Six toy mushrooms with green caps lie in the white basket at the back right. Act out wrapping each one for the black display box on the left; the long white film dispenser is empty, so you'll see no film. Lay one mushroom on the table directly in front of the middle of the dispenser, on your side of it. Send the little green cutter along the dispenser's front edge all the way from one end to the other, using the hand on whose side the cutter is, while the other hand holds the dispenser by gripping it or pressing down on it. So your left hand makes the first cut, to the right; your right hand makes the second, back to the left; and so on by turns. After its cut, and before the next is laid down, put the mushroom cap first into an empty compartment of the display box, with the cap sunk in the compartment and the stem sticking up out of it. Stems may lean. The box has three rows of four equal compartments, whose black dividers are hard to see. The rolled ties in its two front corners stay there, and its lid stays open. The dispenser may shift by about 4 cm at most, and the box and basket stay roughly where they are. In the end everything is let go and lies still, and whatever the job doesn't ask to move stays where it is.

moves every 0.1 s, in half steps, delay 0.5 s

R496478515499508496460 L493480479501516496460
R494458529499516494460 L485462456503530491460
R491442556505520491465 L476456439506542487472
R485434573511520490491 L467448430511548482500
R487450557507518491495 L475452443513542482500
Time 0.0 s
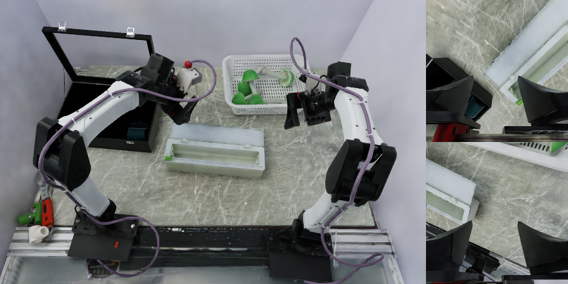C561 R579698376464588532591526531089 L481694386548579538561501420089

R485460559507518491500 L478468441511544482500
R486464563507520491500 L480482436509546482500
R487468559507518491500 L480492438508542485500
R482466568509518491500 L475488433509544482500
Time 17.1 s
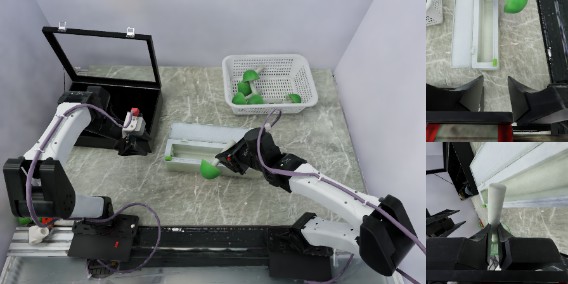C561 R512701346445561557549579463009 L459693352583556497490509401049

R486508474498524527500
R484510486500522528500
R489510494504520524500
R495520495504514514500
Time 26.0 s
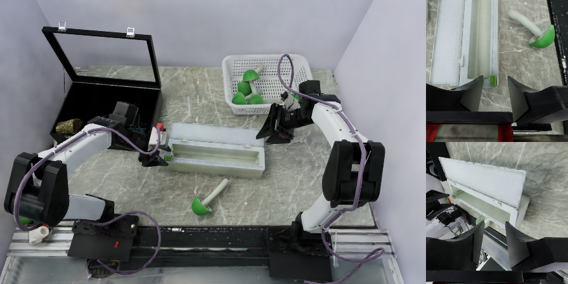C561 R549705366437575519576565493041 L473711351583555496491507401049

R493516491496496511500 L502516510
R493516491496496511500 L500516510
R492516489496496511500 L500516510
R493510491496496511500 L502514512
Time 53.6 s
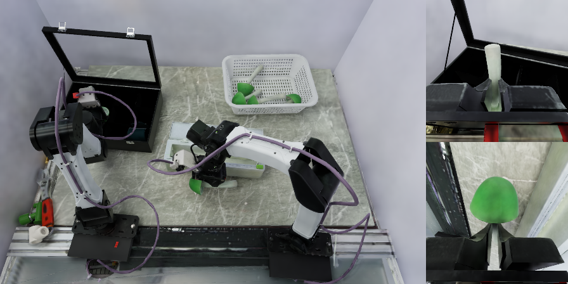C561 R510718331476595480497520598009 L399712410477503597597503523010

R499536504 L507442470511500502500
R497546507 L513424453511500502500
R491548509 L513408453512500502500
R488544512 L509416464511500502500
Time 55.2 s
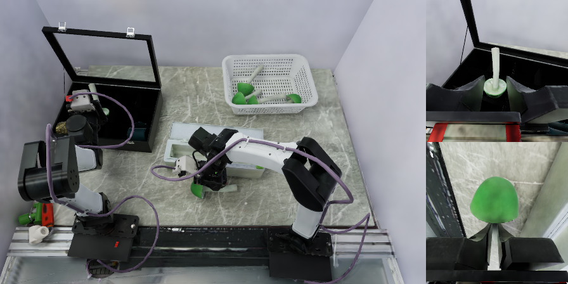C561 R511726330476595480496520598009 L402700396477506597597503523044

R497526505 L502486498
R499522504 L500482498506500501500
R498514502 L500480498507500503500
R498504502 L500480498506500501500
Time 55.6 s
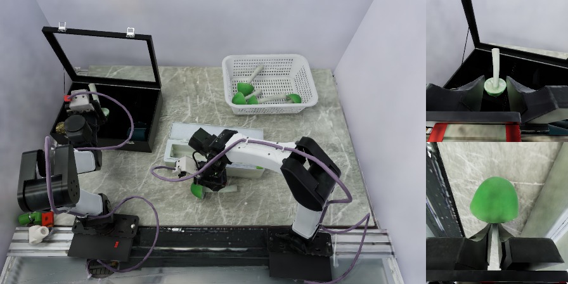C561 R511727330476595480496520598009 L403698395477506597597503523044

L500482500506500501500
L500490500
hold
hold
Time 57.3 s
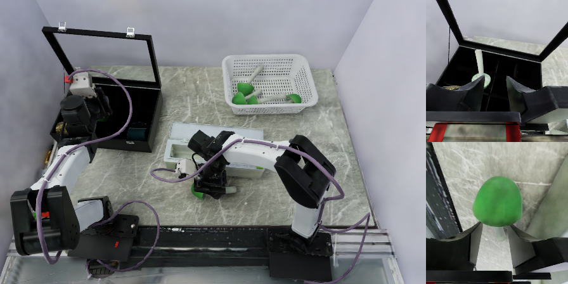C561 R512729329480595477497523597048 L415689393491527596599495511044

R531414531515500532500 L581518463448524476500
R538420535516500538500 L581512463452524475500
R551432530516500540500 L581508461452526475500
R558446523514498540500 L581506459452526475500
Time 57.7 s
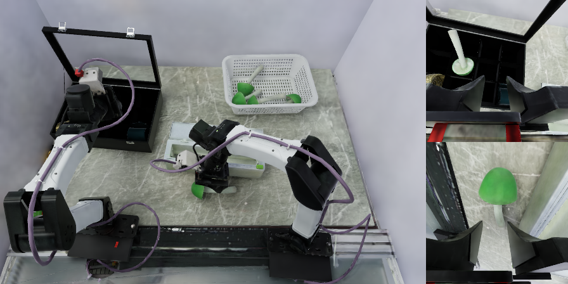C561 R513718332479595478497522598048 L426691389506548588599485501044

R560456521516496540500 L581504459452526475500
R556458523517496542500 L580502457454526475500
R554460524521496543500 L580502455453526473500
R554462524521496543500 L580502453453526473500
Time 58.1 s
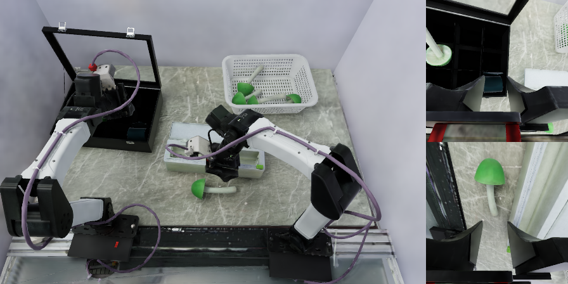C561 R519708338466593485498515599048 L438692386521564574597475495044

R552468522523496541500 L580502453451526473500
R552472522523496541500 L579502451452526475500
R544484519519498533500 L577502451452526475500
R537492516517500530500 L577502447453526473500
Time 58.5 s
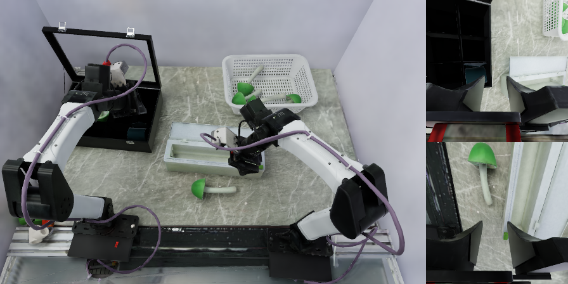C561 R532703342452587492500509600048 L448692383536573558592463489044

R522502511514498522500 L575502448453526473500
R514508510513500516500 L573500450453524473500
R502512510512500512500 L566504459460522476500
R495518509509500509500 L560508468466520479500
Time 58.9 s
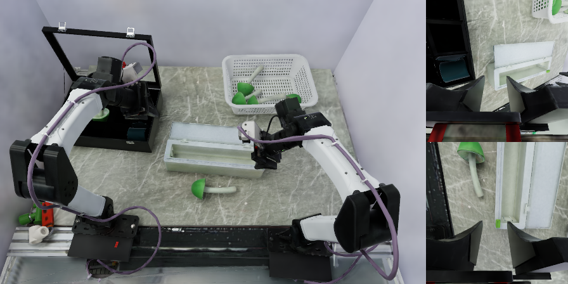C561 R543701347438579502505501600048 L459693379549578539587452487044

R493518507509498509500 L545520475473516484500
R493518505507498507500 L534528483480512487500
R493516505505498507500 L522536486484508490500
R493514505505500507500 L515540490489506492500
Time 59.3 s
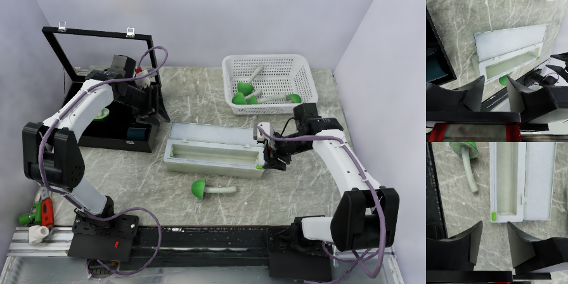C561 R549705348433574506507498600048 L469695375560578518580441488044

R493510505503500508500 L512540486491506493500
R492508503503500508500 L510538486491506493500
R492504503501500508500 L510532488491504493500
R492504503501500506500 L510528488491504493500
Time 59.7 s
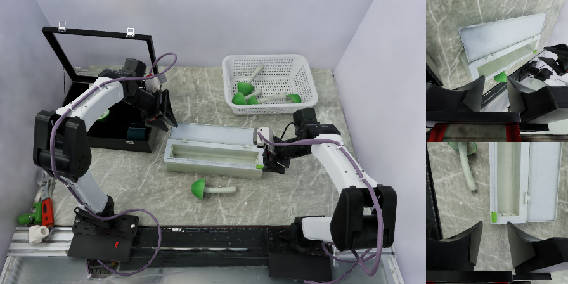C561 R549710348433573507507497600048 L474699373565576507576436490044

R492502501501500506500 L510524486491504495500
R492504501501500506500 L508522487491504495500
R494504499499500506500 L508522485491504495500
R494504499499500506500 L508524485489504496500
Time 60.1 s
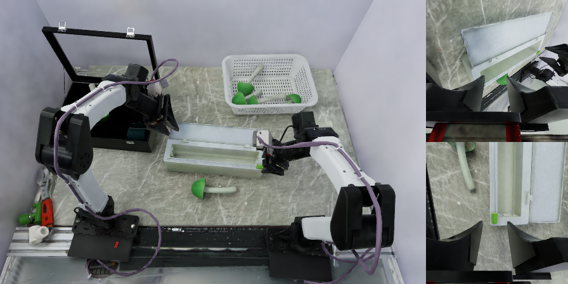C561 R549712348432573508507496600048 L475705372565576505576436490044

R494504499499500506500 L508526485489504496500
R494502501499500506500 L508518485489504496500
R492498501501500506500 L508512485489504496500
R492496501501500506500 L508508485489504496500
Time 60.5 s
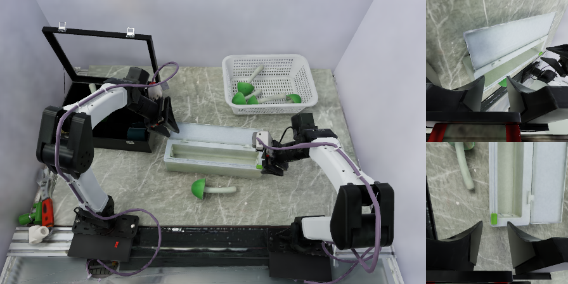C561 R549714348432573508507496600048 L475708372565576506576435490044

R492494501501500506500 L508506485491504495500
R494494501501500506500 L508506485489504496500
R494494499501500506500 L508506485489504496500
R494494499501500506500 L508506485491504495500
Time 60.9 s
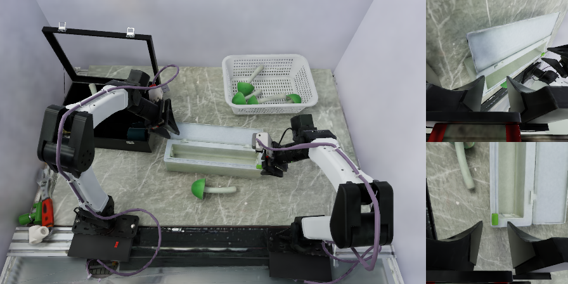C561 R549715348432573507507497600048 L475710372565576505576436490044

R494494499 L504502487493504497500
R496494501 L502498489496502499500
R498496502 L499500492
R500496500 L499500494
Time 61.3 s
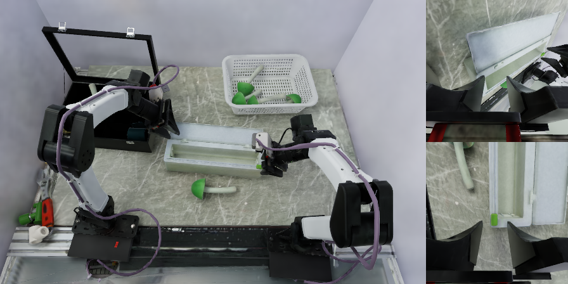C561 R549716348432573507507496600048 L475710372565575505575435490044

L497500496
hold
hold
hold
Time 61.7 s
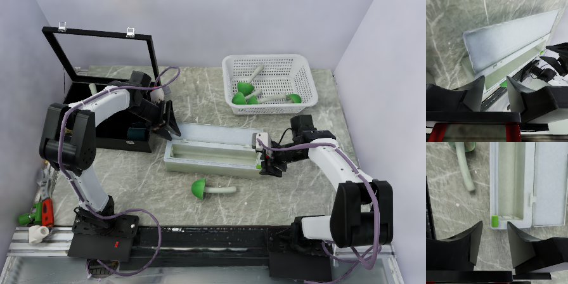C561 R548715348431572507507496600048 L476711371567574502574434491044

hold
hold
hold
R500502500498500500460 L498510502
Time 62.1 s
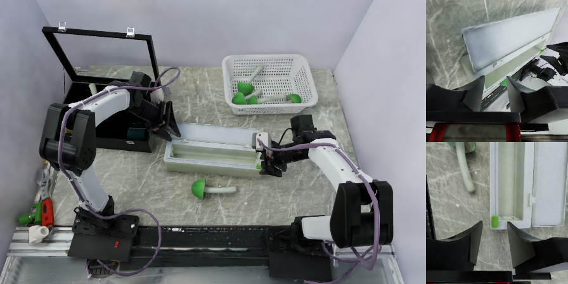C561 R548715348430571507507496600048 L476711370567575501574434492044

R498500502498500500460 L498518502
R498500502498498500470 L498522502
R498500502498498500495 L497524505501500504500
R498500502498498500495 L495524509
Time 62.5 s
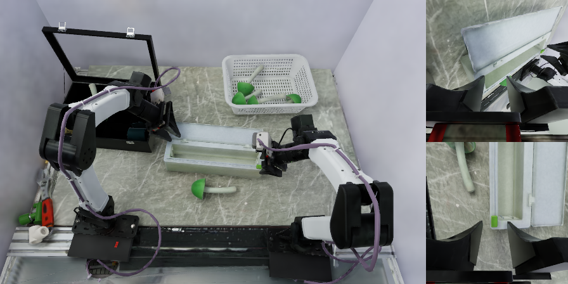C561 R548715348430571508507496600048 L476711370567575501574434492044

R499500504498498500495 L491524509503500508500
R499500504 L489528510504500510500
R499500504 L489528510504500510500
R499500504 L489528510504500510500
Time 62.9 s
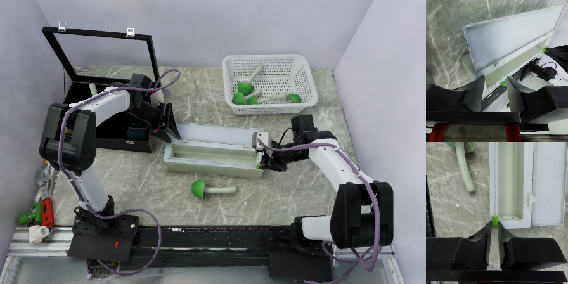C561 R548715348430571508507496600012 L476712369566575499575434493044

R501500504 L489528510504500510500
R501500504 L489528510504500510500
R503500504 L489528510504500510500
R503500504 L489526510504500510500
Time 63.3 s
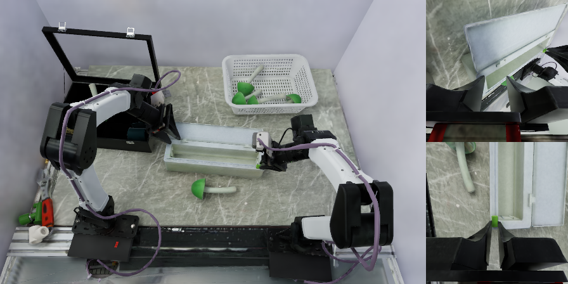C561 R548715348430571507507496600012 L476713369566575499575434493044

R503500504 L489526510504500510500
R503500504 L489526510504500510500
R503500504 L489526510503500508500
R503500504 L489526510503500508500
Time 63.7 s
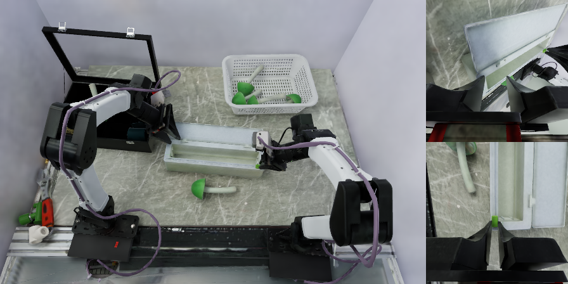C561 R547715348429570506507498600012 L476713369566575499575434493044

L489526510503500508500
L489528510504500510500
L489528510504498510500
L489528510504498510500
R486498516504506497490 L489526510504498510500
R470496529504512499490 L489526510504498510500
R445492535504514501490 L489526510503498508500
R425490540505514505490 L489526510503498508500
R425490538507516509490 L489526510503498508500
R417488537508514511490 L491526507504500510500
R413488536508514513490 L491526507504500510500
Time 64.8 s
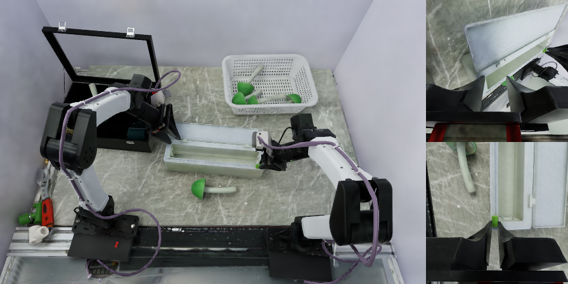C561 R547715348429571506507498600012 L476713369566575499575434493044

R408486535508512515490 L489526508504500510500
R402486536509512517490 L489526508504498510500
R400486534509510517490 L489526508504498510500
R404486533508510515490 L489526508504498510500
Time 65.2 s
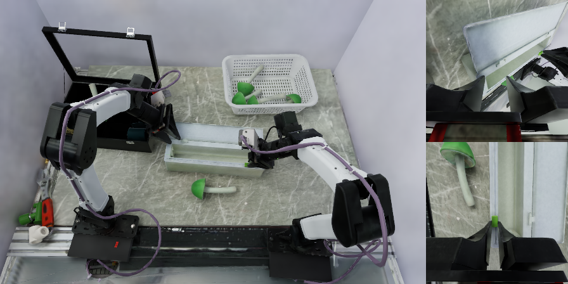C561 R537715349430571506507498600012 L476713369566575499574434493044

R402486532506508515490 L489526508504498510500
R401488530506508513490 L489526510504498510500
R407488529506508513490 L489526508504498510500
R405488527506508513490 L489526508504498510500
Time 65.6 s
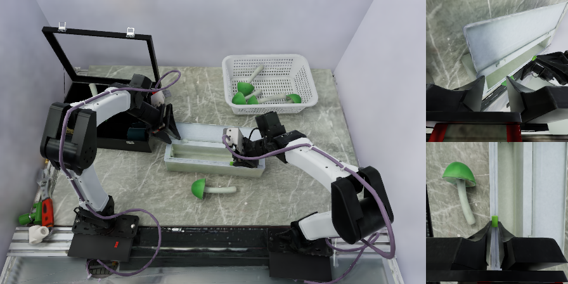C561 R524715350428569506507498600012 L476713369566575499574434493043

R405488525506508513490 L489526508504498510500
R408488523506506513490 L489526508504498510500
R406490523506506511490 L489526508504498510500
R404492521506506511490 L489526508504498510500
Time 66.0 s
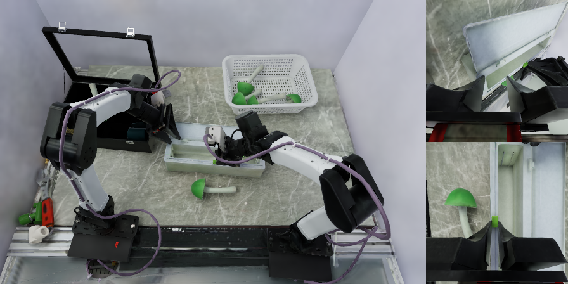C561 R510715351425566506506498600012 L476713369566575499574434493043

R410492520506504511490 L489526510504498510500
R416492519506504511490 L489526510504498510500
R428494516506504509490 L489526508504498510500
R435494514505504507490 L489526508504498510500
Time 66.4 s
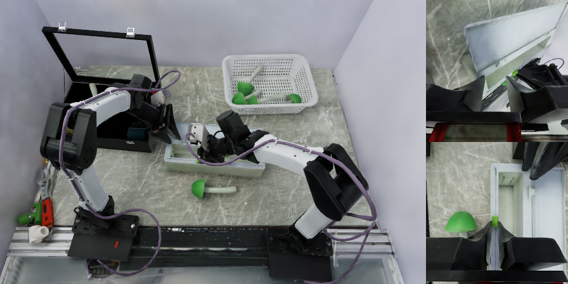C561 R496715352423564505505498600012 L476713369566575499574434493043

R450496514505504507490 L489526508504498510500
R459496512505504507490 L489526508504498510500
R465496510505502507490 L489526508504498510500
R465496510505502505490 L489526510504498510500
